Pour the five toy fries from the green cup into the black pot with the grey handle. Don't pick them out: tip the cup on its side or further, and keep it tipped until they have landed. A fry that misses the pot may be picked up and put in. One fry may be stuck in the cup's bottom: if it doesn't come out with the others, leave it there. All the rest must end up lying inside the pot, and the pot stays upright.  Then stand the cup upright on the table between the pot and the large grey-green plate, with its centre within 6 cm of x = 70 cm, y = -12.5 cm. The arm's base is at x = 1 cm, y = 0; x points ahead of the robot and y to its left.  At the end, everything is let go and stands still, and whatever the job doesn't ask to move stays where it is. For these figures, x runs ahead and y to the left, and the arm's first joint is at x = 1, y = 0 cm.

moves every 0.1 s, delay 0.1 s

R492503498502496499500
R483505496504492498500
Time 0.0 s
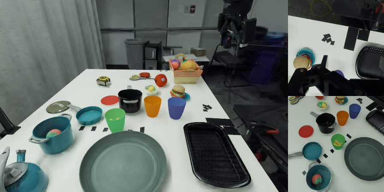C529 R572530380521597513511511401087e661423327

R470510493507486497500
R459513491509481495500
R463511493508484496500
R459512494508482495500
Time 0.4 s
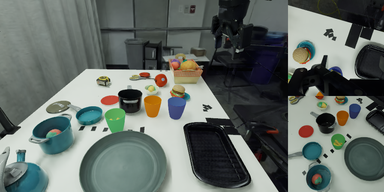C529 R565533376521595523526517405087e655422327

R456512496509481495500
R462509498508484496500
R459511496508483495500
R456512496509481495500
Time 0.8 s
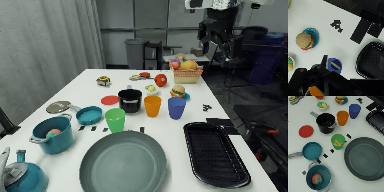C529 R555537374520592534542523412087e646422328

R463509497507484496500
R460512495508482495500
R457513495509480495500
R465510497507484496500
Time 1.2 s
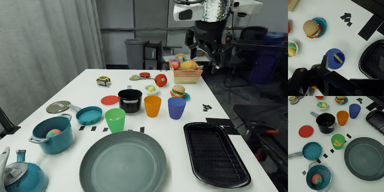C529 R545540372517588545557528423087e636422328

R462512494508483496500
R458514494509480495500
R453516493511477495500
R450519491511475494500
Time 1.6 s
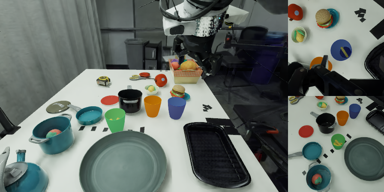C529 R536544370512582555572531438087e627424328

R450521490511475493500
R450522490511475493500
R450522491511475493500
R451522491511475494500
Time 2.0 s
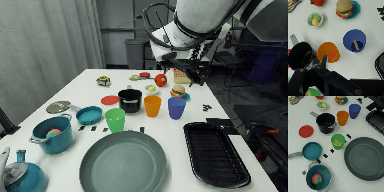C529 R524551367502575566587532462087e617428327

R452523491511475494500
R453523491511475493500
R454523490511475493500
R455524490511475493500
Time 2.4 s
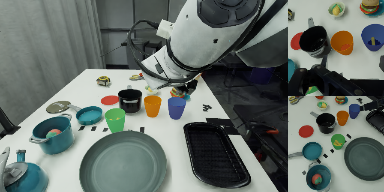C529 R512557365488567574595529489087e607433326

R456524490511475493500
R457525490511475493500
R459525491511474493500
R459525491511474493500
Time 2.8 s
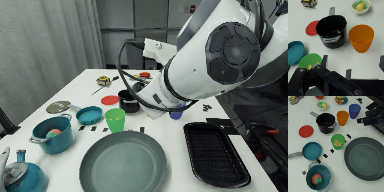C529 R502564362473559576596522516087e598438325

R461526492511475493500
R462526493511475494500
R471519495508482495500
R474518495507483496500
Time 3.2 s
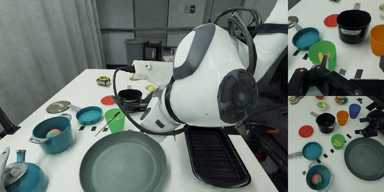C529 R493571360459553574590514541087e592444324

R475515494507484496500
R475514494506484496500
R481512495504489497500
R483511496504490497500
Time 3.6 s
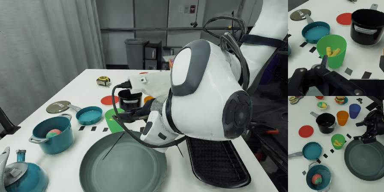C529 R489575358450550571584508553087e588447323

R484510496504490497500
R484509496504490497500
R485509497503491497500
R486509497503492497500
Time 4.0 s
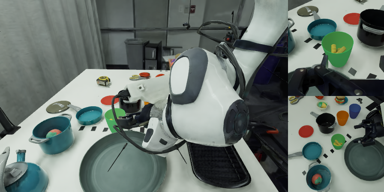C529 R486578358446548569580504560087e586450323

R486509497503492497500
R487508497503492498500
R489506497502494498500
R491504498501496499500
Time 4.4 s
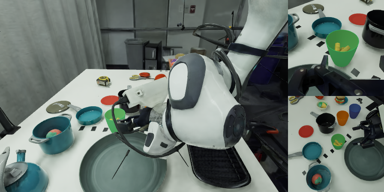C529 R484580357443547567576501565087e585451323

R492502498500497499500
R493501498
R494501498
R494501498
